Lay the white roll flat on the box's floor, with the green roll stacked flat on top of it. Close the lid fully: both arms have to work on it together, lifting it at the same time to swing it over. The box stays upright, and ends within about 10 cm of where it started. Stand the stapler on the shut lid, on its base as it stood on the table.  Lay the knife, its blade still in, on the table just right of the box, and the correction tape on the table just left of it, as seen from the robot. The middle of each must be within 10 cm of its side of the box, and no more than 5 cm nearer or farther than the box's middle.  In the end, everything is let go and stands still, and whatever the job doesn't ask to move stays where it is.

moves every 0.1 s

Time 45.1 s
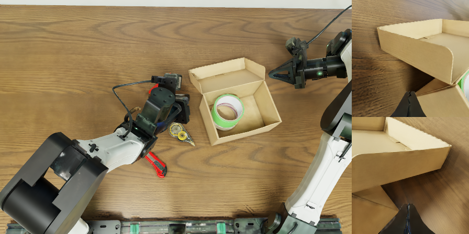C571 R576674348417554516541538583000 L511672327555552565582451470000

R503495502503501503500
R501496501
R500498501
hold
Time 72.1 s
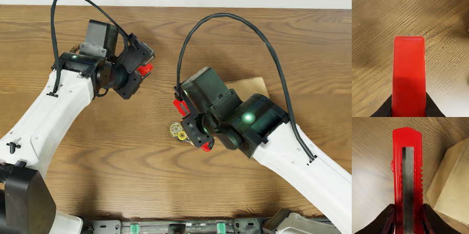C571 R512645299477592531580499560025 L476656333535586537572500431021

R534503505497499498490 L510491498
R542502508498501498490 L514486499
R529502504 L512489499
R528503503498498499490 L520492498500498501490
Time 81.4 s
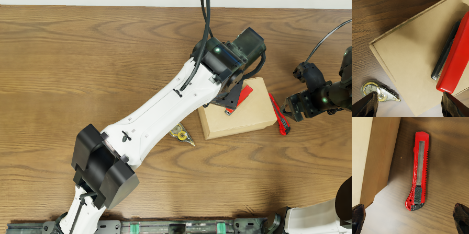C571 R585662317479595521590510543081 L527651318516597519595490470057

R515455492514499494510 L476497495492482498505
R515470483513499495510 L474498492492482498505
R512480475510499496500 L474496492492482498500
R508491482509498497500 L471495492491480498500
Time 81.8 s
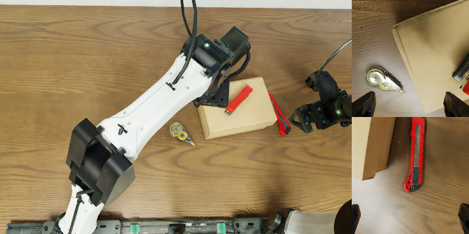C571 R589659309481595525590507542090 L520655317512599511599490487062

R505499491509497497500 L470495492490478498500
R503495500509498497500 L469498491489476498506
R503487503509498497500 L470501491489474499506
R504479508510499496500 L473502491488474499505
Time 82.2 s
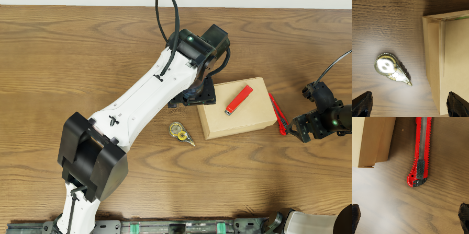C571 R589664305480595524590508544090 L511659316509600500599491510068

R504477509510499496500 L476503491488474499500
R504478509509500496500 L479505492488475499500
R504478509509500496500 L482508491488476499500
R504481508508500497500 L487506492490481500500
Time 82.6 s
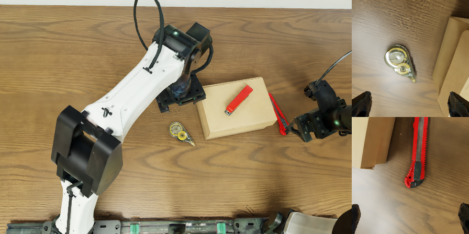C571 R589661306482594528590504544090 L505661315510599490594493533069

R503486506506500498500 L490508492491483500505
R503492505503500499500 L492509493491485501505
R502494505 L492512494491486501500
R502495504 L491513494491487502500
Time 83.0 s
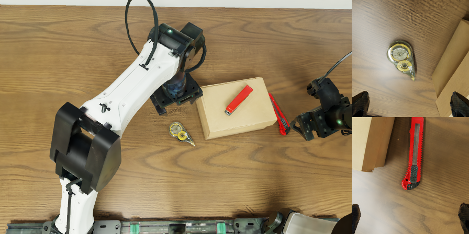C571 R589659307483593531590502544090 L503663314513598485589495545074

R502497502 L492511494493489502500
L492511493493490502500
L493512493493491502500
L493513494493491502500
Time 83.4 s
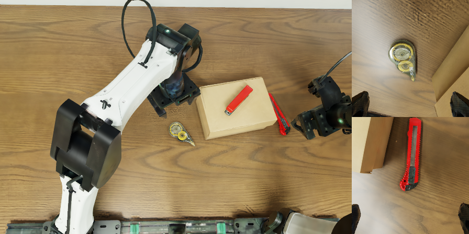C571 R590658308483593532590501544090 L502665314514597481586498551074

L493511495494493502500
L494508495496494502500
L495505495497496502500
L495505495497496502500
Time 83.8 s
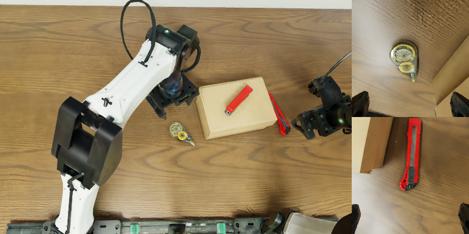C571 R590658308483593532590501544090 L502666314514597479584499554074

L495504495498497501500
L495504495498497501500
L496502497499498501500
L498499500
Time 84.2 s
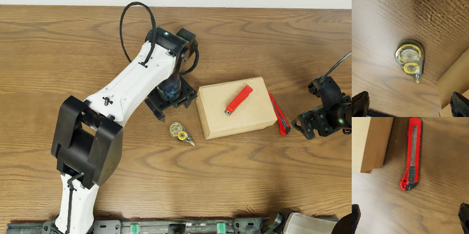C571 R590658308483593532590501544090 L501668312513596477583502555074

L499498501
L499498500
L500497500
L500497501
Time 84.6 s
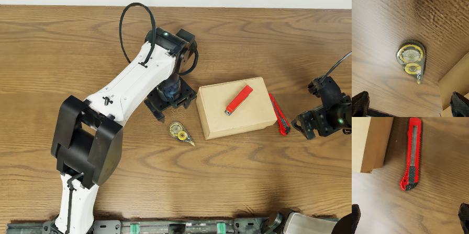C571 R590658308483593532590501544090 L500668312512596476583503556074

L501496501
L501496501
L500496501
L500496501
L500496501
L500497501
L500498501
hold
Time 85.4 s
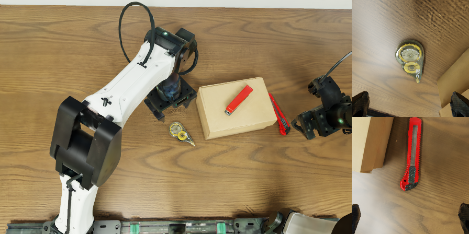C571 R590658308483593532590501544090 L501668312513596477583502556074

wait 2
L501509497500499500500
L502519494
L502531488499498501510
L503538485498496501510
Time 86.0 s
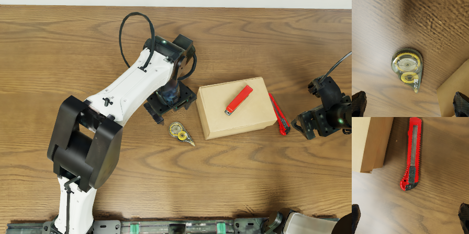C571 R590658308483593532590501544090 L501675312515597480582499557081

L503533484497496501505
L503529486497498502500
L504527491
L504530493
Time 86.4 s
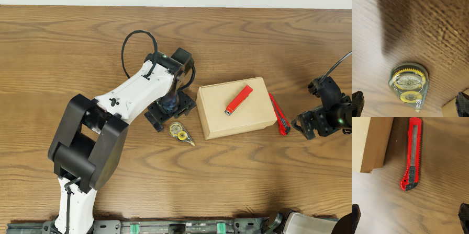C571 R590658308483593532590501544090 L501683310516597481580498560083

L502535491497500501500
L501530490495500502500
L500524488494500503500
L501519489494500503500
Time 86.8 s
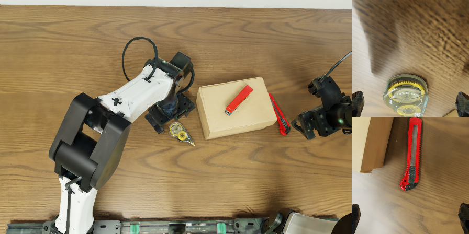C571 R590658308483593532590501544090 L501687311517597483580497560083

L501518489494501503500
L501518489494501503500
L501518490494501503500
L501514491496501502460
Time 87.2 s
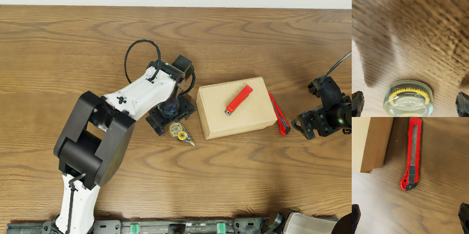C571 R590658308483593532590501544090 L501690309515597480580500559073

L501507495498500501460
L500502498499500500460
L500501499499500500460
L500501499499500500460
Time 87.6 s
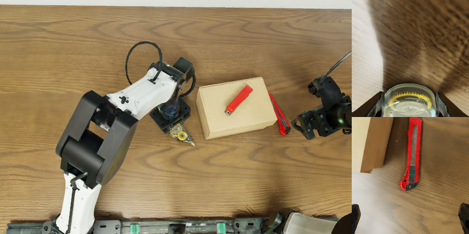C571 R590658308483593532590501544090 L501691308514597479580501559045

L501501500500500500460
L501501500500500500460
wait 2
L500489500
L500477500
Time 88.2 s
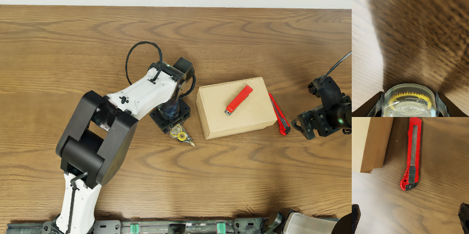C571 R590658308483593532590501544090 L501690307513596477580503559045

L501460502
L505445508504500497490
L507452511506500496490
L508463512508500495490
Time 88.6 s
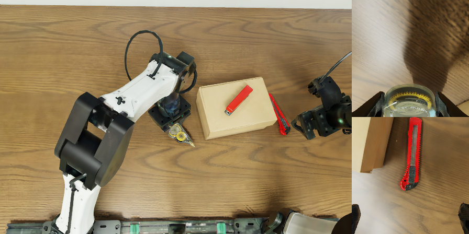C571 R590658308483593532590501544090 L500683306511596473580508559045

L506473510507500495490
L504477508506500496490
L504477507506500496490
L504477507506500496490
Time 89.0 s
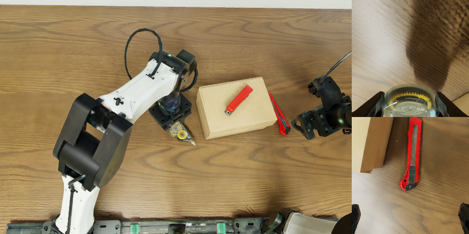C571 R590658308483593532590501544090 L501681307512596475580506559045

L504479507505500496490
L502486506504500498490
L500495503
hold
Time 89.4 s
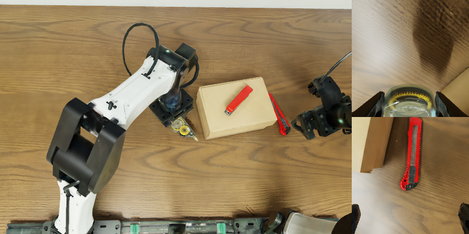C571 R590658308483593532590501544090 L502676309515597479580501559045

L498501500
L498501500
L498501500
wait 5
L498507511500498500490
L497512521500497500490
L496520531499495500490
L493532535497493501490
L492536529496493502490
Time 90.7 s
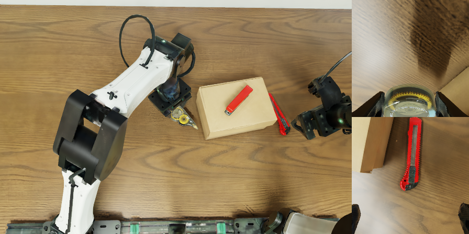C571 R590658308483593532590501544090 L501679318517597482577499564045

L495536516496496502490
L498534508498498501490
L500533503
L497535499497499502490
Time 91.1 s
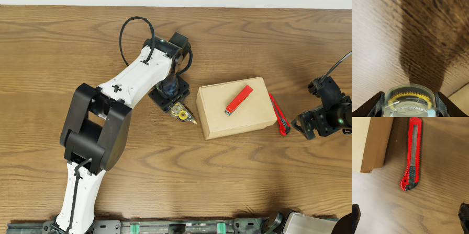C571 R590658308483593532590501544090 L501684323518597484576497565045

L495532493494499503490
L494528493494499503490
L495523494495499503490
L495521494495499502490
